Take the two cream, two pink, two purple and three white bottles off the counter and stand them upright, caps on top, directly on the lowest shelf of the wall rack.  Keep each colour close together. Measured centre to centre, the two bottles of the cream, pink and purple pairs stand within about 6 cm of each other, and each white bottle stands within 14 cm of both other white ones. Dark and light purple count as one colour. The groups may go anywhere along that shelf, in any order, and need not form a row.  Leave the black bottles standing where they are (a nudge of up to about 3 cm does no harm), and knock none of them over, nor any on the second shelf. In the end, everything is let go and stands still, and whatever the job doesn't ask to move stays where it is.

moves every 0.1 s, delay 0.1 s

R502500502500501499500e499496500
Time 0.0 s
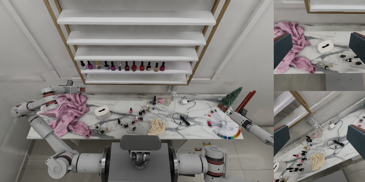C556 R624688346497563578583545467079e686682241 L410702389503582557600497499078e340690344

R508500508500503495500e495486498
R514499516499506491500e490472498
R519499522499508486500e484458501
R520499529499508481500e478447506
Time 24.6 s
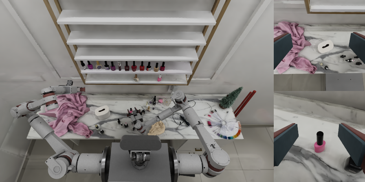C556 R492809408471550582594500534060e580720373 L410702389503582557600497499078e340690344

hold
R500506503500501500475
R499511506500501500475
R499513506500500500483e509521498
R500513505e512525498
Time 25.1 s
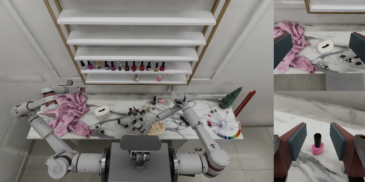C556 R492811410471549582594499533035e581722373 L410702389503582557600497499078e340690344

R501515506
R500509503
R500508502
R498511504e508521496
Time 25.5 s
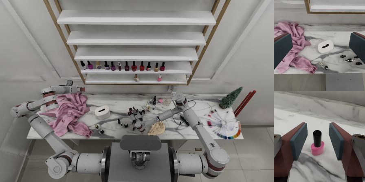C556 R492816412471549582594500533034e583729372 L410702389503582557600497499078e340690344

R498513505e509526495
R500515505
R499514504
R499510503
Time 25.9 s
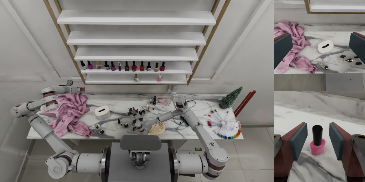C556 R491821415471549582594500533034e586736371 L410702389503582557600497499078e340690344

R500507502e506516496
R499506502e508517495
R501505501499501500467
R500502500499501500467
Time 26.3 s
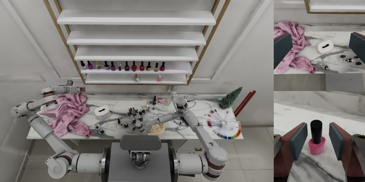C556 R491824415471549582594500533028e587740369 L410702389503582557600497499078e340690344

R500500500500500500478
R500500500500500500486
R500500500500500500486
R500500500500500500486
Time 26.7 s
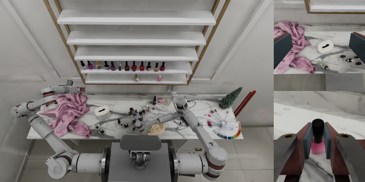C556 R491824416472550582595500533015e587740369 L410702389503582557600497499078e340690344

R500493500
R500486500
R500473499
R500461501e509483506
R499453502e511480507
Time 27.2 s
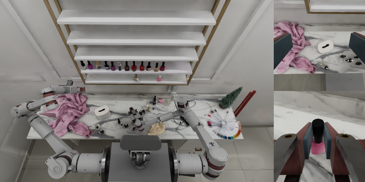C556 R491817414472550582594500533015e588736371 L410702389503582557600497499078e340690344

R500451501
R500456501
R500464501
R500482501
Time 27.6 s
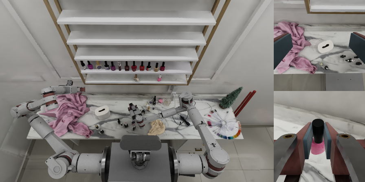C556 R491798414472550582594500533015e591727373 L410702389503582557600497499078e340690344

R499495501
R500499501
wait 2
R507491505500502500490e504495501
R525467515500507500490e515483504
